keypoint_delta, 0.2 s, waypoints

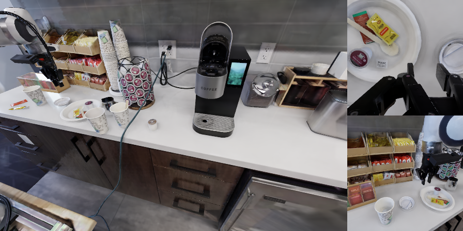R -662 334 744, 3 100 -2, -95 4 32, 37. Camera 495, -2 61 79, 100 3 0

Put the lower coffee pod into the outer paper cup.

R544505480497502505488498506
